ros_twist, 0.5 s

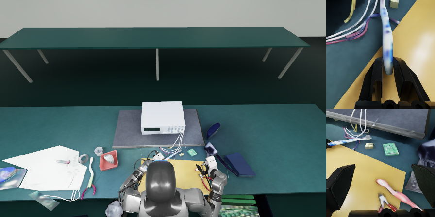R 233 -271 154, 75 33 -56, 37 -93 -6, 82. L 301 -16 28, 37 -67 -64, -87 -50 1, 14. Camera -127 14 1111, 66 -4 -75, -4 -100 1

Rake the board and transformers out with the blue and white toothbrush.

right_twist: {linear: {x: 0.000, y: 0.000, z: 0.000}, angular: {x: 0.00, y: 0.00, z: 0.00}}
right_gripper: {position: 0.082}
left_twist: {linear: {x: -0.001, y: 0.120, z: 0.002}, angular: {x: -0.02, y: -0.02, z: 0.27}}
left_gripper: {position: 0.000}
